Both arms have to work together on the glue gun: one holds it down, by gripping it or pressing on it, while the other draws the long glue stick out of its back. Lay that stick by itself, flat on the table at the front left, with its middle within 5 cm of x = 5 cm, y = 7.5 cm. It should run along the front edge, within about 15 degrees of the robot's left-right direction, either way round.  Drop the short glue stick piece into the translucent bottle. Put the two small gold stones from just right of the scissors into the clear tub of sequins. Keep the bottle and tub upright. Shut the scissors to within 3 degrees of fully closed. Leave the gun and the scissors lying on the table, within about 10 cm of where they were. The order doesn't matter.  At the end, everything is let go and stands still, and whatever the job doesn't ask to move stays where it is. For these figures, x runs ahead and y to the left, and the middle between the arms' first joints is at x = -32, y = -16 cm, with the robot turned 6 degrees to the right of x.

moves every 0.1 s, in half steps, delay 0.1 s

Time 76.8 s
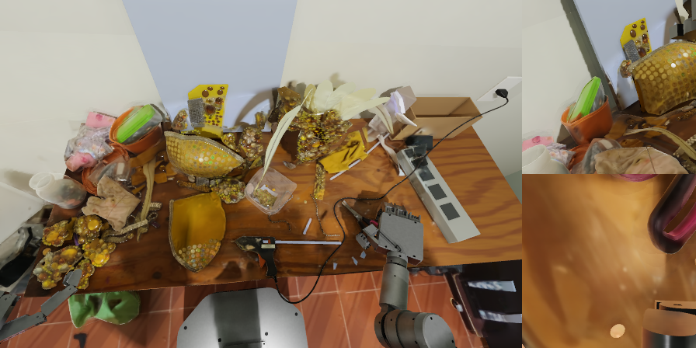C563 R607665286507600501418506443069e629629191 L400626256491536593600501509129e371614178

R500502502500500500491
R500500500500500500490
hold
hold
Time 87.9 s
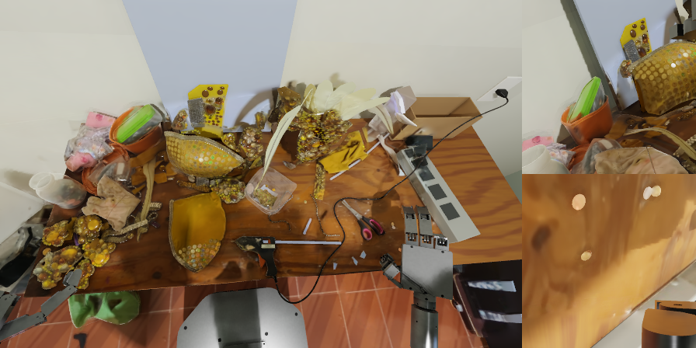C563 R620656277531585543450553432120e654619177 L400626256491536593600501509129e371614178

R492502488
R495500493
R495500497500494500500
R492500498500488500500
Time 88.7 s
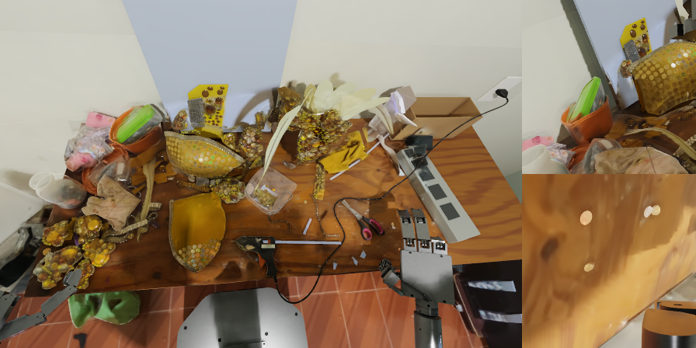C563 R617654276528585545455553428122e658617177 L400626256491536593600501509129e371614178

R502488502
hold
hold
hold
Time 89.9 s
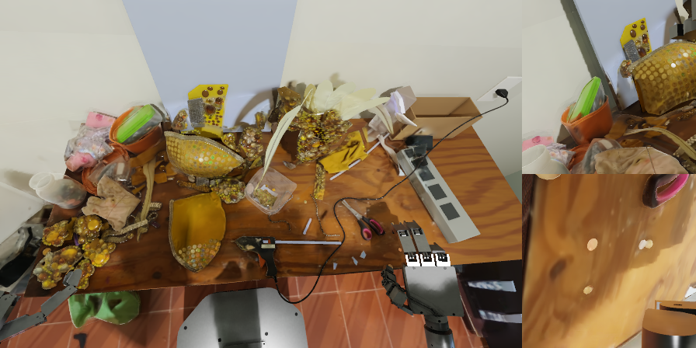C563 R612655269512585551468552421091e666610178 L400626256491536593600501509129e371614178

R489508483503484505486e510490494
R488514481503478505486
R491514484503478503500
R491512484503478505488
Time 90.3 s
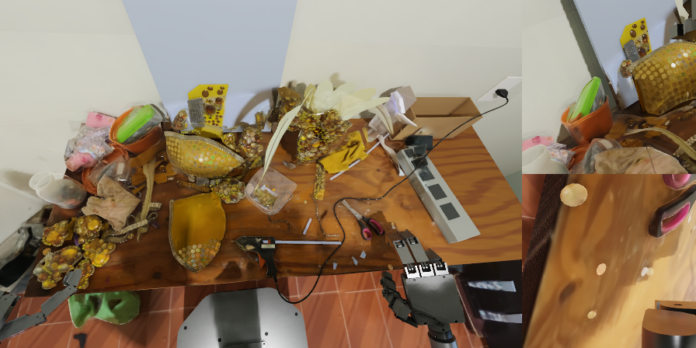C563 R610658265502584554478553418076e668608179 L400626256491536593600501509129e371614178

R489512483503478505487
R489512483503480503500
R494508490503488503500
R497510495503488503487
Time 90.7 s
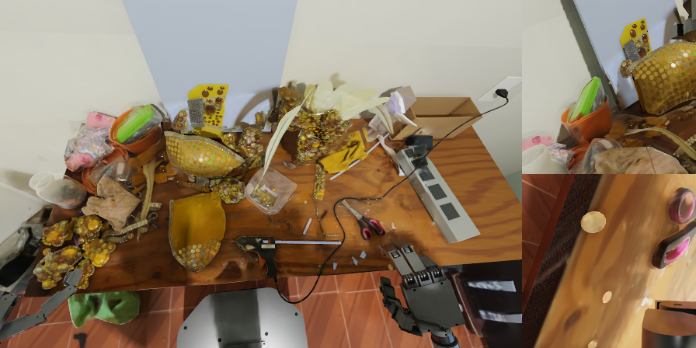C563 R608660262492583555487554417061e669607181 L400626256491536593600501509129e371614178

R495514497503482505487e497504505
R495514497503480505500
R498510498502488502500
R498510500502488500486
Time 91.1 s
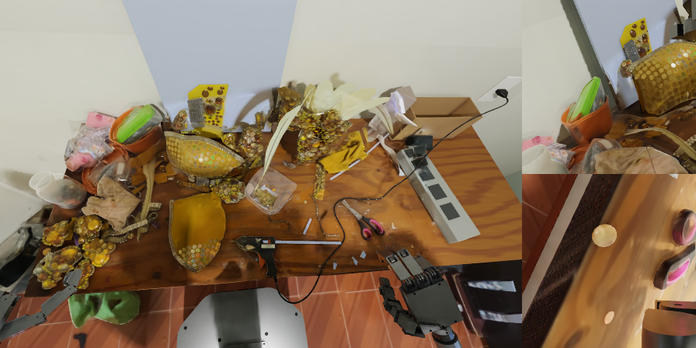C563 R607663261483582555495555416047e669608183 L400626256491536593600501509129e371614178

R496512499503486503486
R496510499503488503505
R497508497502488502500
R498508498502490502500
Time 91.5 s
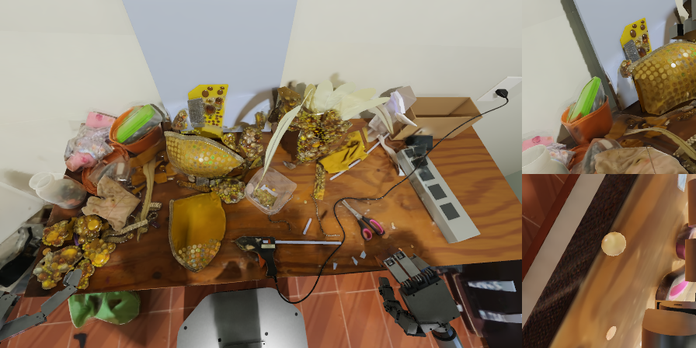C563 R607665260475581554502556417032e668609186 L400626256491536593600501509129e371614178

R498506500502492502500
R500504502
R503502505e495504495
R505502505e495504493
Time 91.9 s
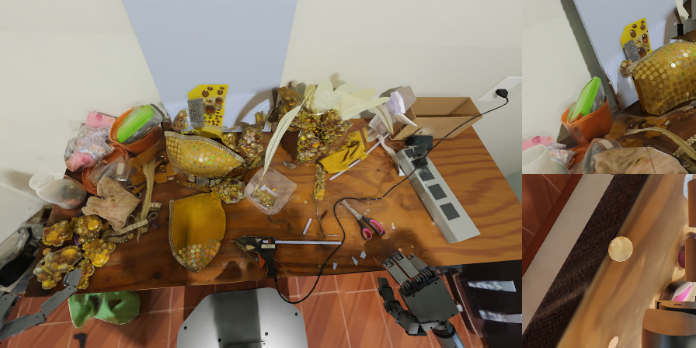C563 R607666261472580554504557418032e667610188 L400626256491536593600501509129e371614178

R503502505
R503502503
R503502503
R503502503
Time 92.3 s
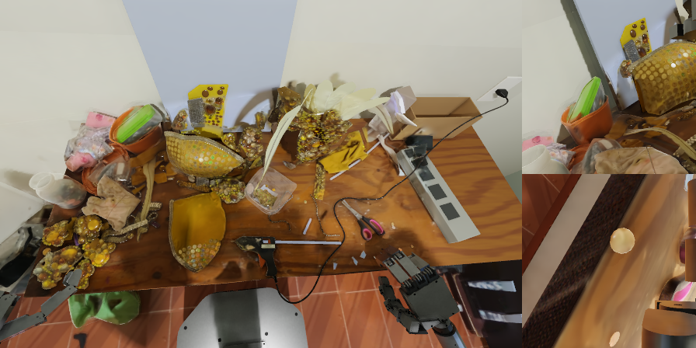C563 R607667261473580553504556417032e666611187 L400626256491536593600501509129e371614178

R503502505
R503502505
R502502502
R502502502
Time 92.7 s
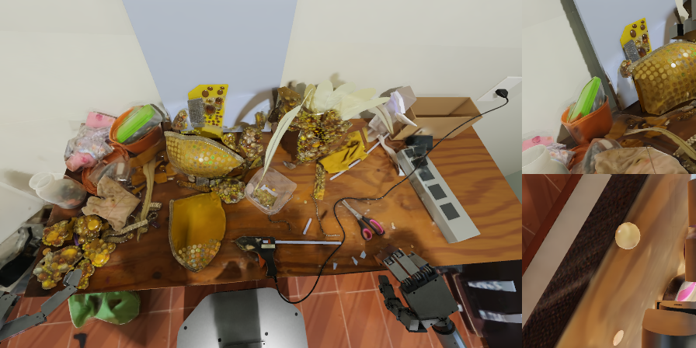C563 R608667262473580553505556417032e666611188 L400626256491536593600501509129e371614178

R503502505
R503502505
R503500503
R503500503
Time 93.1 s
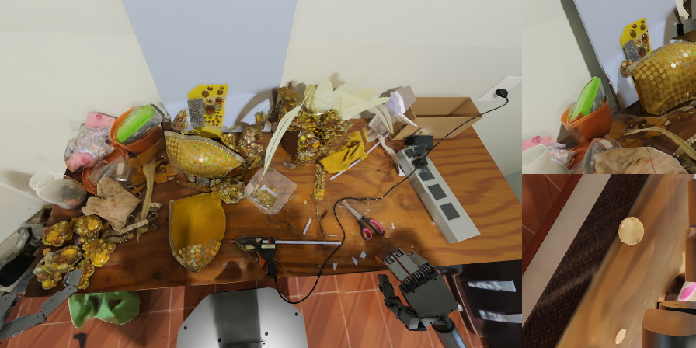C563 R608668262473580553505556417032e665611188 L400626256491536593600501509129e371614178

hold
hold
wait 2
R506502501
R510504502
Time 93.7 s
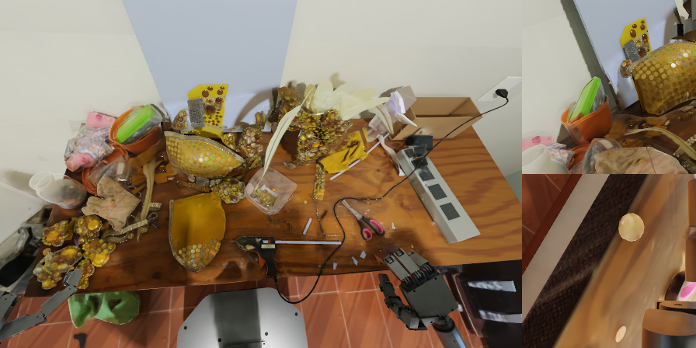C563 R609668263472580553505556417032e665611188 L400626256491536593600501509129e371614178

R512502503
R512502503
R510502502
R508502502
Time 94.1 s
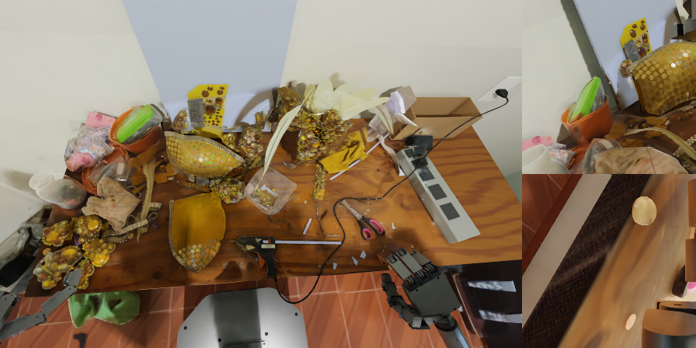C563 R611668263472580553505556417032e665611189 L400626256491536593600501509129e371614178

R508502502
R508502502
R508502502
R506502501
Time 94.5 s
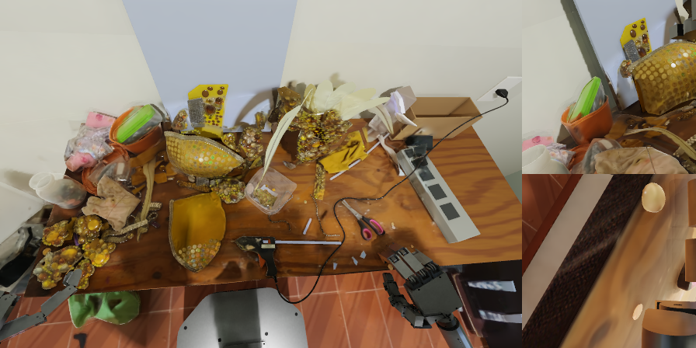C563 R613669263472580553505556417032e665611189 L400626256491536593600501509129e371614178

R506500501
R504500501e501498513
R504500501e501498513
R506500501
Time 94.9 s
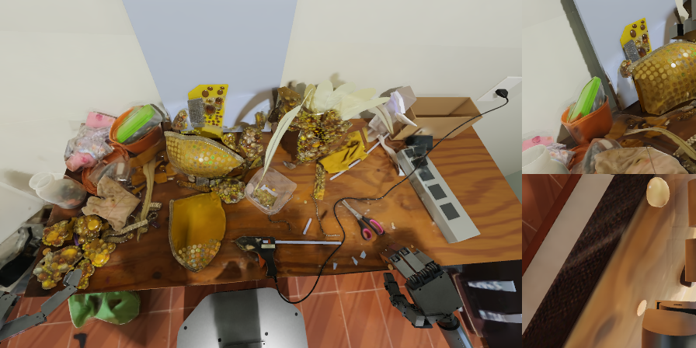C563 R613669264472580553504556417032e665611190 L400626256491536593600501509129e371614178

R506502501
R504502501
R504500501
R506500501
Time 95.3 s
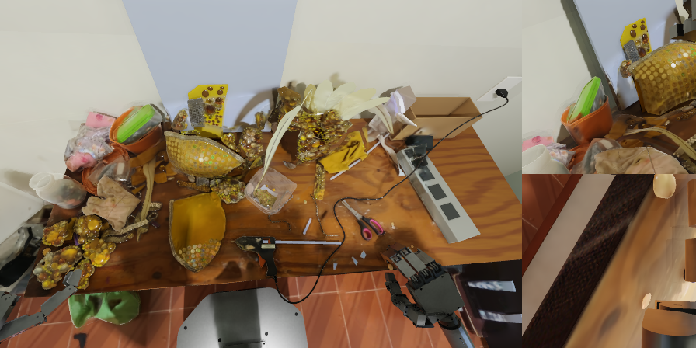C563 R615669264472580553504556417032e665611191 L400626256491536593600501509129e371614178

R506502501
R504502501
R504500501
R502500502
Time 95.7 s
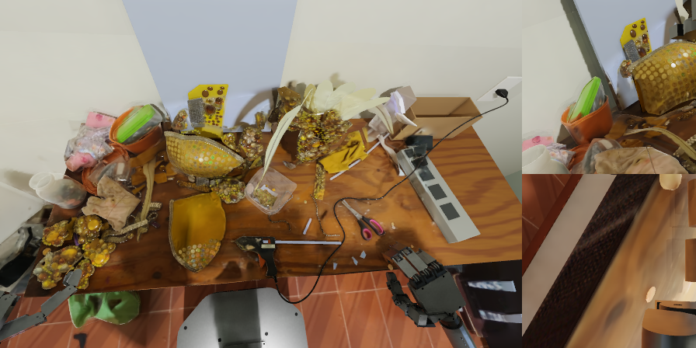C563 R616669264472580553505556417032e665611191 L400626256491536593600501509129e371614178

hold
hold
hold
R500500500500500500495
R500500500500500500495
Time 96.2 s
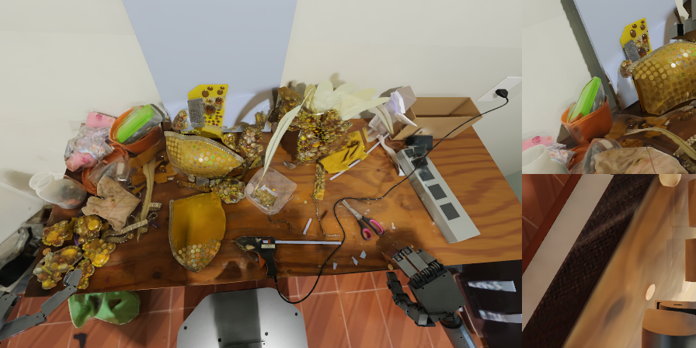C563 R616669264473580553505556418030e665611191 L400626256491535593600501509129e371614178

R500500500500500500493
R500500500500500500493
R500500500500500500493
R500500500500500500493
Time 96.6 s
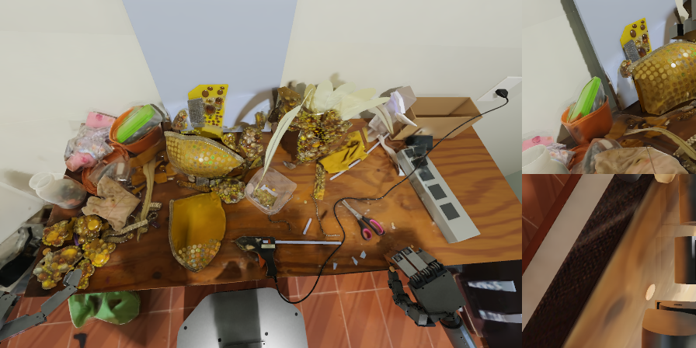C563 R616669264473580553505556418018e665611191 L400626256491535593600501509129e371614178

R500500500500500500493
R500500500500500500495
R500500500500500500495
hold
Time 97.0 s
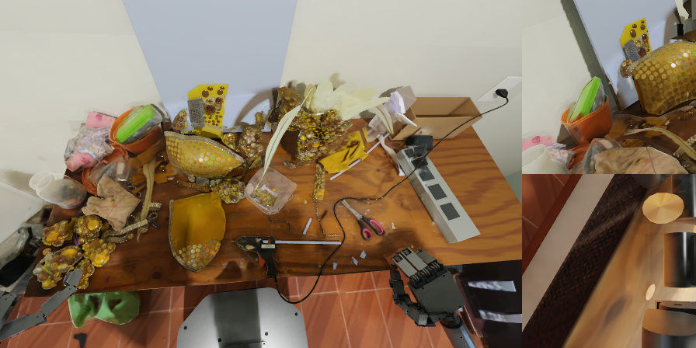C563 R616669264473580553505556418000e665611191 L400626256491535593600501509129e371614178

hold
hold
hold
hold
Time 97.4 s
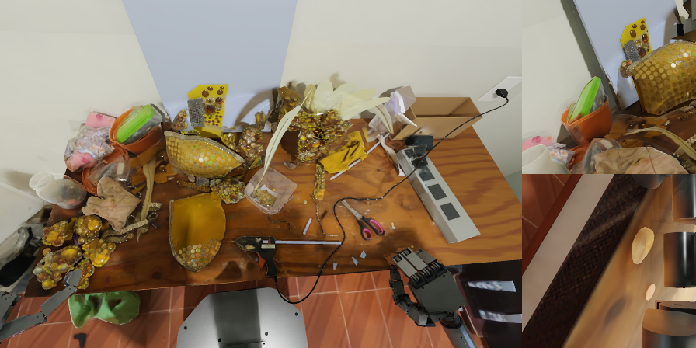C563 R616669264473580553505556418001e665611191 L400626256491535593600501509129e371614178

hold
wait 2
R500488502
R500476502
R502480502
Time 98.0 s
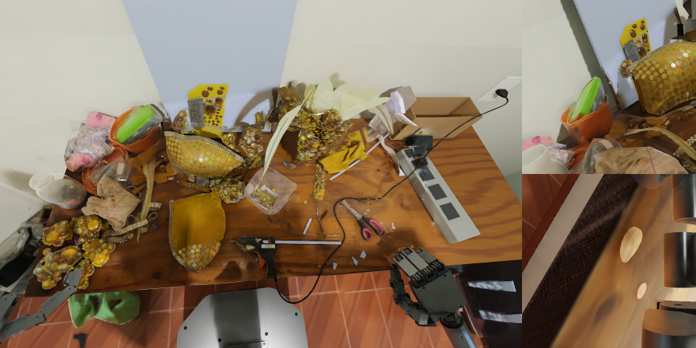C563 R616666265472580554504557418001e666610191 L400626256491535593600501509129e371614178

R491486504
R480486506
R476486505
R476486505
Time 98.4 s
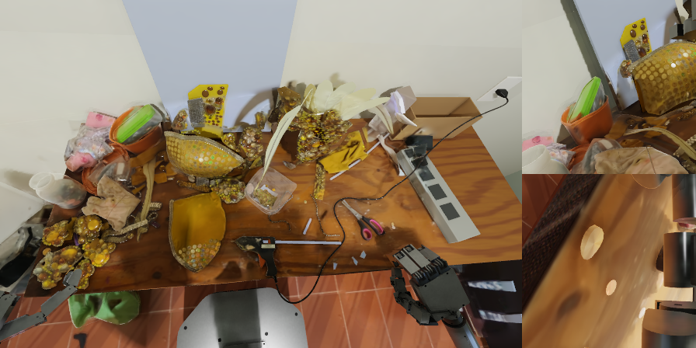C563 R612663266472580554504557418001e669607191 L400626256491535593600501509129e371614178

R476486505
R476486505
R476486507
R485492505
